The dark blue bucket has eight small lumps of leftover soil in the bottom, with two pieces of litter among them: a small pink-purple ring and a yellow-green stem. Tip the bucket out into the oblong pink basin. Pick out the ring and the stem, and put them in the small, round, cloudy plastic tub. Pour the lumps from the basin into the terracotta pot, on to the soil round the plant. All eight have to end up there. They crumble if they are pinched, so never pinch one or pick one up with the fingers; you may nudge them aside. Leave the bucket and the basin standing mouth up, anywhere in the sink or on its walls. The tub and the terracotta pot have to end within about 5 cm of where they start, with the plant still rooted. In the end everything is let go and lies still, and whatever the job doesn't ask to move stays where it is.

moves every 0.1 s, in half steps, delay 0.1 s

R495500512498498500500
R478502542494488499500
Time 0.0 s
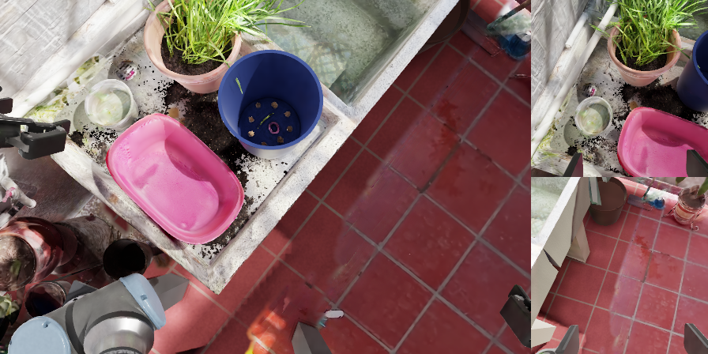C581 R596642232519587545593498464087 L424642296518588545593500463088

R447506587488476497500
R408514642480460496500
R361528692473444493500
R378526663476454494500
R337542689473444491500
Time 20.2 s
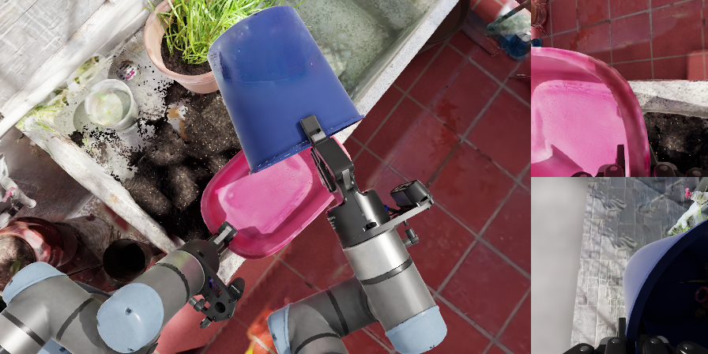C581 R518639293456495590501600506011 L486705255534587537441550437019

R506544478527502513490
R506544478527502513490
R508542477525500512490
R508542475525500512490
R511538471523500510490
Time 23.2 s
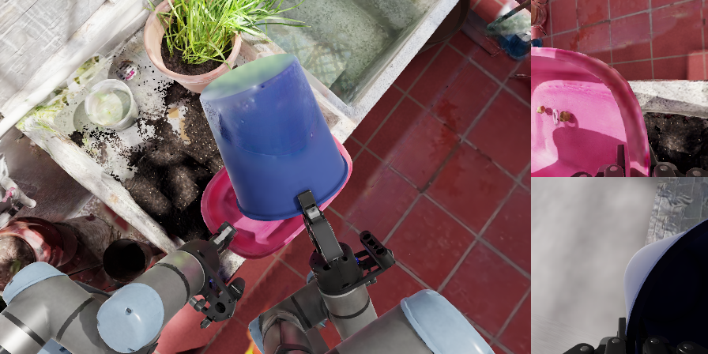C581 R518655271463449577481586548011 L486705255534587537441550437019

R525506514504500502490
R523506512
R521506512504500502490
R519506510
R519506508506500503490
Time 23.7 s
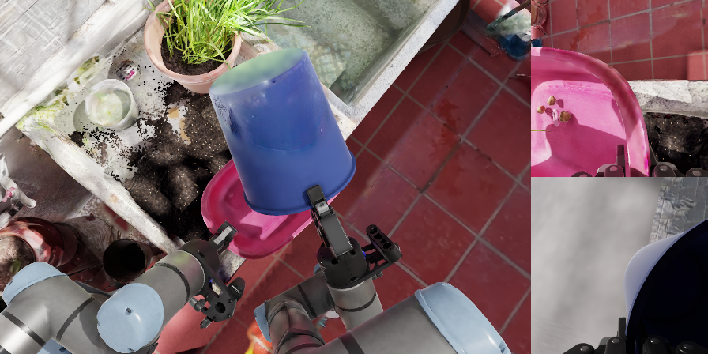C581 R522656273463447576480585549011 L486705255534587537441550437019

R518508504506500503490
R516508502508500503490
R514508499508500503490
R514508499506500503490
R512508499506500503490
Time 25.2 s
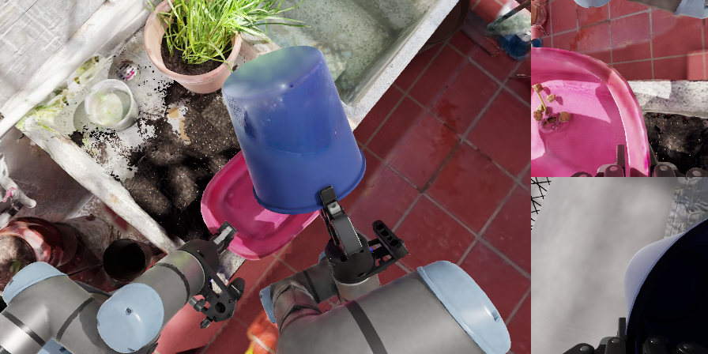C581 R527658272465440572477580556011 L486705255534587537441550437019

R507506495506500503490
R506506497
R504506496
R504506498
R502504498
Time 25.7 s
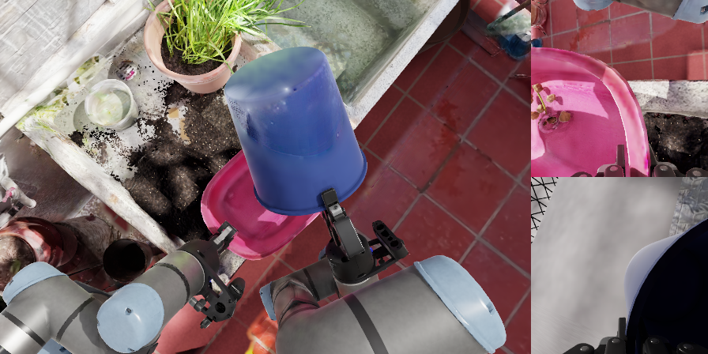C581 R527658272466437570476578558011 L486705255534587537441550437019

R502504500
hold
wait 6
R500488500 L497510506
R502476502 L495520512
R508466505498500500490 L492526519
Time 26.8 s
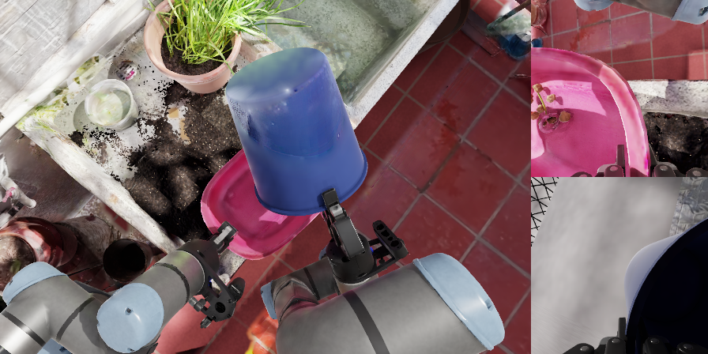C581 R528659272466437570476578558011 L486705255534586537441550437019

R512460505496502500490 L490532525
R521464508488504501490 L485528531
R529468509482506500490 L483526534
R535474509476508500490 L482520538
R541476508472510499490 L480518540
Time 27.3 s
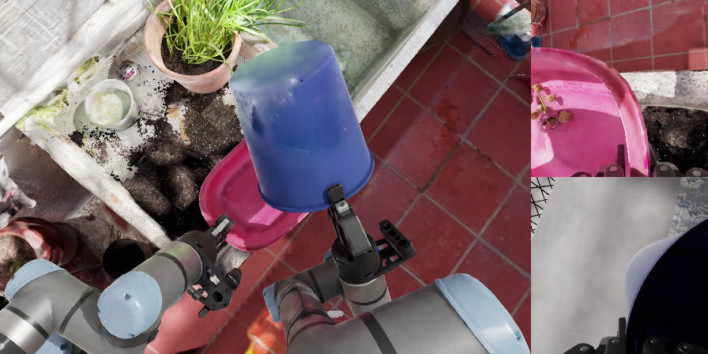C581 R530654273467440573477580555011 L484709259534586537441550437019

R543480508470510499490 L480514540
R543480508468510499490 L480514542498500502490
R543482508468510501490 L480512542
R543482508468512501490 L480512542
R545482508468512501490 L482512544
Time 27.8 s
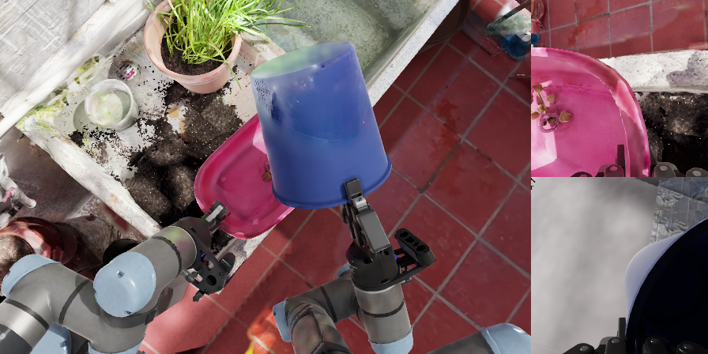C581 R536651274471453583480588543011 L481711265533587537441550437019

R545482508470512499490 L482512544
R545482508470510499490 L482514544
R546482506470510499490 L482516542
R546482506468510499490 L482518542
R546482506468510499490 L482518540
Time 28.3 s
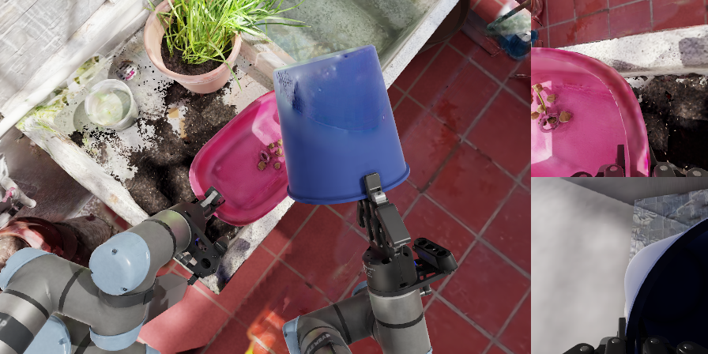C581 R542648276476467591482594529011 L478713272533587536441549436019

R546484504466512499490 L482522540500498502490
R546484504466512499490 L482524538
R546486502466512501490 L482526536
R546486500464512501490 L482528536
R547488496462512500490 L483530534
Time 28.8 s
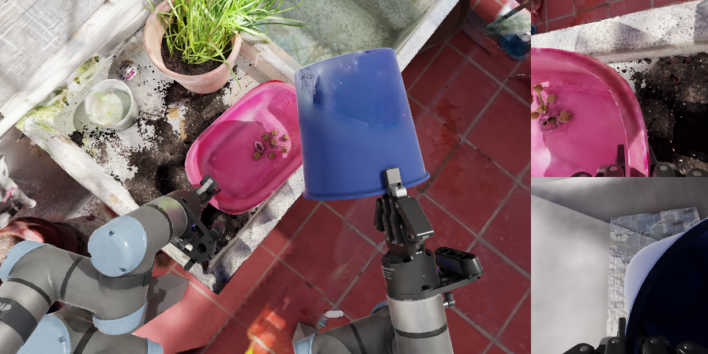C581 R550645277481485597484598512011 L475717279532587537441549436019

R549490495460514500490 L483532534
R549492491458514498490 L485532533
R550494487458514498490 L485534533
R548494484458514498490 L485534533
R548496482456516500490 L485534533
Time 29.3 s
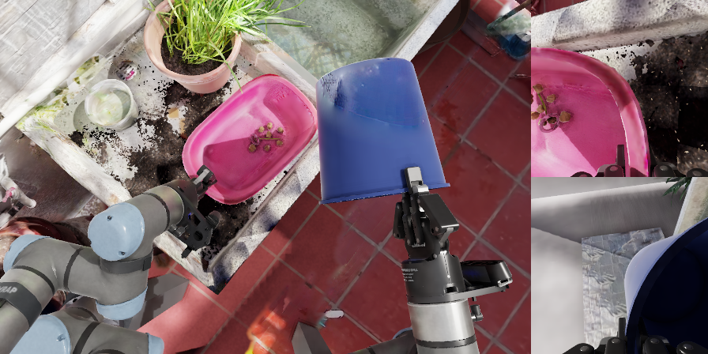C581 R557644276488507599484598491011 L473721284532587537441549436019

R548496481456516500490 L485536531
R548496481456516500490 L487538529
R548496481456516500490 L488540525
R548496479456516500490 L490544521
R548496479456514500490 L493538513
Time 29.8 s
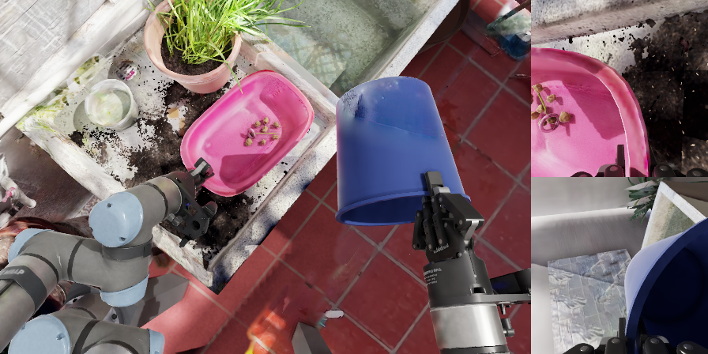C581 R564644274496530595483594470011 L471727288532587537441549436019

R546496478456514498490 L497532508
R546496478456514498490 L500522504500500500523
R546494478456514498490 L500514502500500500523
R546494478456516500490 L500508500500500500523
R548494479456516500490 L500506498500500500523
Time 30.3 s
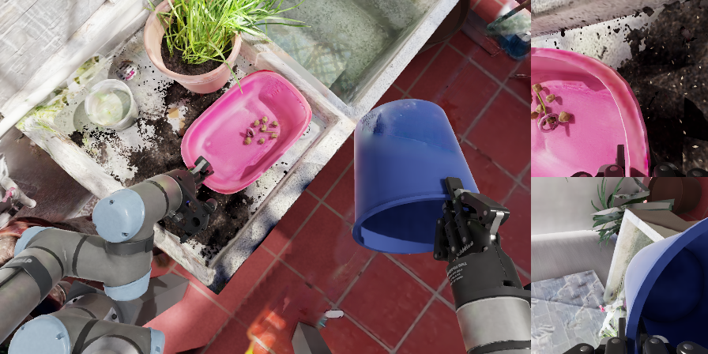C581 R570644271503551586481585450011 L470730290532587537441549436020

R548494479456516500490 L495494493500500500525
R548494479456516500490 L491482489500500500509
R546496480456514500490 L487472485498500500508
R546496480454514500490 L486466481498502500508
R546496480454514500490 L484462480498502500515
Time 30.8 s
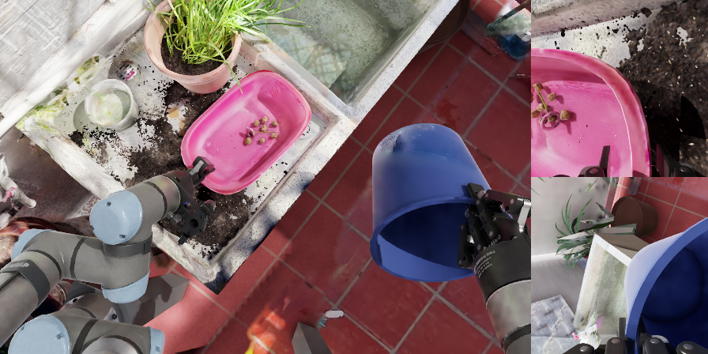C581 R578643268510570571476571434011 L469728288532587537441549436045

R546496478454514500490 L484460480500502500513
R546496478456516498490 L488458483500500500519
R544496478456514498490 L491458487500500500517
R534496483466512499490 L495466491500500500513
R530488485474510500490 L500464498500500500514
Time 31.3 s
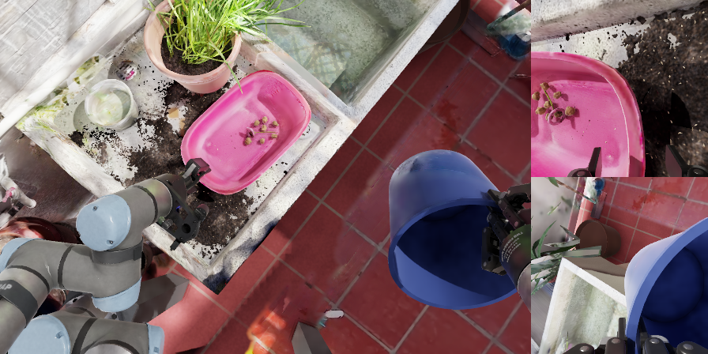C581 R584643266514583554472556422011 L467723286532587537441549436060

R525478488480508500490 L504462502500500500511
R519468490486506499490 L507460507500500500511
R515462491490502499490 L509456507500500500511
R509468493 L509462507500500500514
R507478495 L507468507500500500510
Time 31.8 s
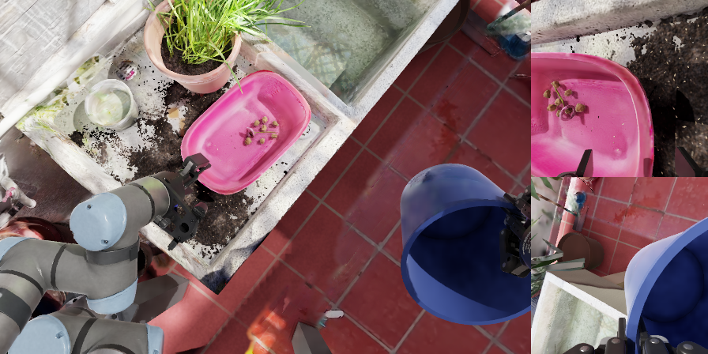C581 R587639264516588544469547418011 L468717287532587537441549436075

R504486496 L508474505500500500508
R502492498 L506478505500500500505
R500496498 L506482505
L504484502
L504488502
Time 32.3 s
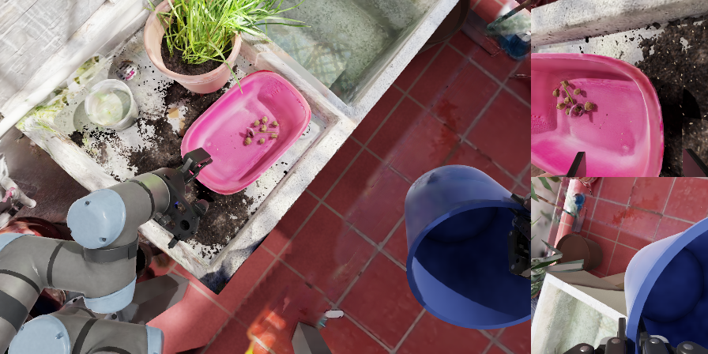C581 R588637264516589543469546417011 L469713287532587537441549436083

L504488502500500500505
L504490502500500500505
L504490502500500500505
L502490502500500500505
L502490500
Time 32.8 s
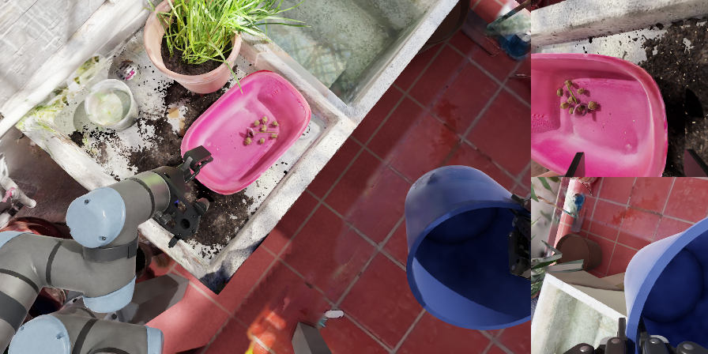C581 R588637263516589543469546417011 L469712288532587537441549436088

L502490500
L502490500
L504490502
L504490502
L504490502
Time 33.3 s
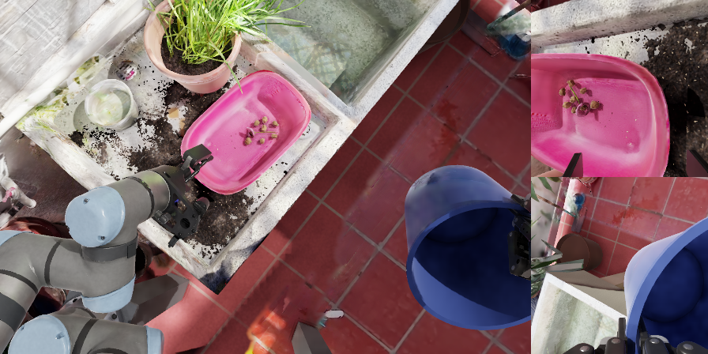C581 R588637263516589543469546417011 L470711288532587537441549436088

L502492502
L502492500
L502494500
L502496500
hold
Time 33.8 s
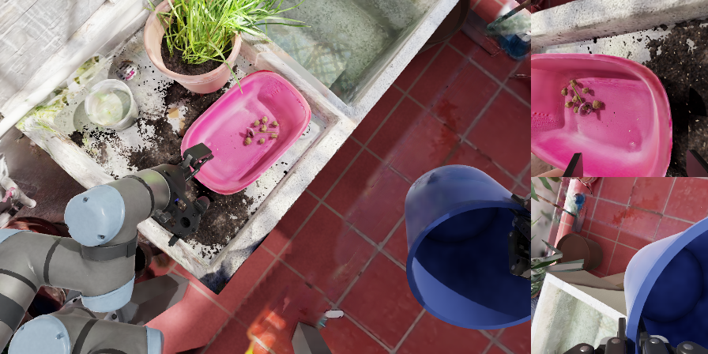C581 R588637263516589544469547417011 L470710288532587537441549436088

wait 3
L502498502496496498500
L503498506492492497500
L505498513488484495500
L508498517484476494500
L510498521479468492500
L514498525475462492500
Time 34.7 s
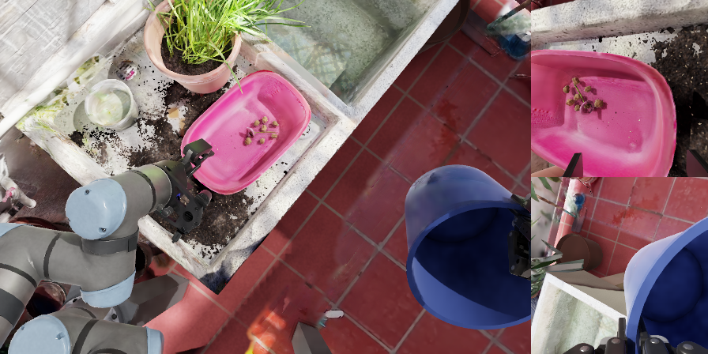C581 R588637263516589543469546417011 L471709290531588535447547429088

L515496530473456491500
L519498534469450491500
L523498536467444491500
L524498541465438493500
L528500541464434495500
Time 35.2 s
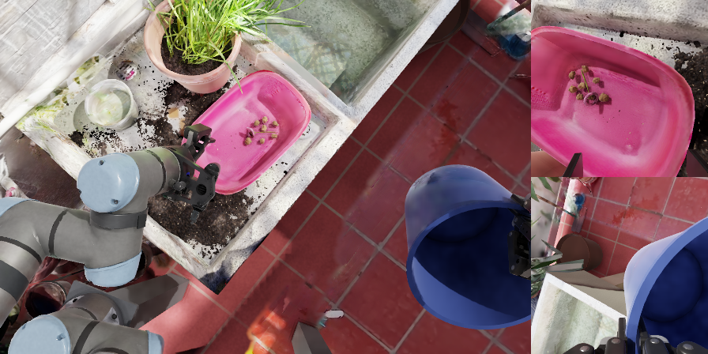C581 R588637263516589543469546417011 L473708294528592529466538414088

L530502543462430494500
L532504543464426497500
L534504543464424499500
L536506544464422501500
L538508542466422503500
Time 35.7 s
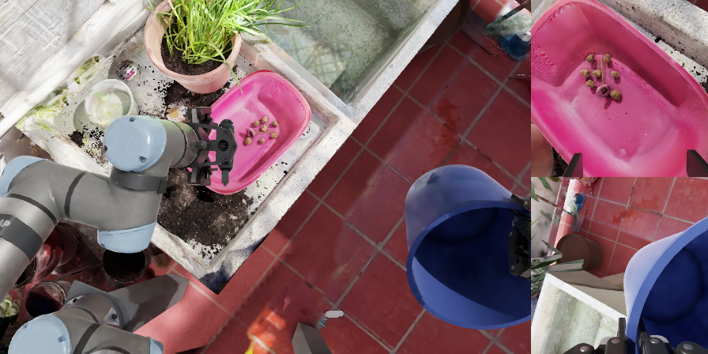C581 R588637263516589543469546417011 L478708300522596520502520402088

L540510542468422503500
L540510540469424505500
L541512538473424507500
L541514534475426510500
L539514532477428510500
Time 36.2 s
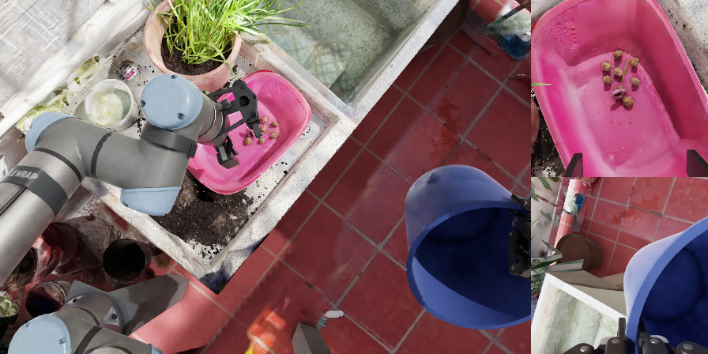C581 R588637263516589543469546417011 L484709307514598511541504409088

L538516528481432512500
L536514526483438512500
L534514523485442511500
L530514521487448511500
L527514517489454509500
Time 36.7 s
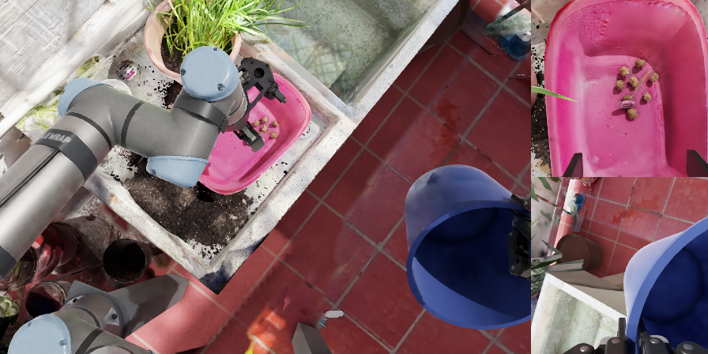C581 R588637263516589543469546417011 L489711311505600504569499428088

L523512514493462509500
L519510510495470508500
L513508507495478506500
L508506505498486504500
L504504502498492502500
